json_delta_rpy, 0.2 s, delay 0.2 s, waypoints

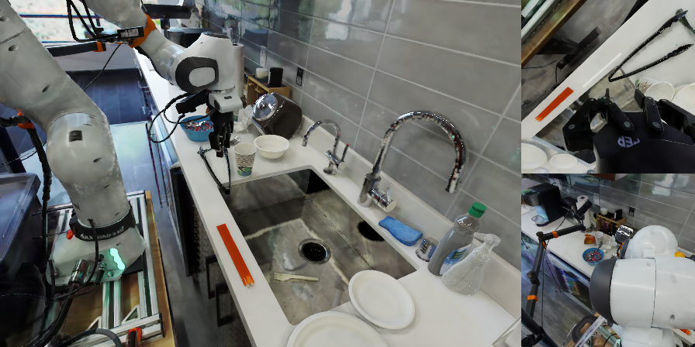R 341 178 337, 4 5 -100, 63 78 7, 56. Camera 124 -603 803, 34 75 -56, 92 -38 6

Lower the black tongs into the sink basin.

{"arm": {"position": {"x": -28.9, "y": 93.2, "z": -65.4}, "rotation": {"roll": -2.2, "pitch": 2.6, "yaw": -32.4}, "grip": 0.46}}
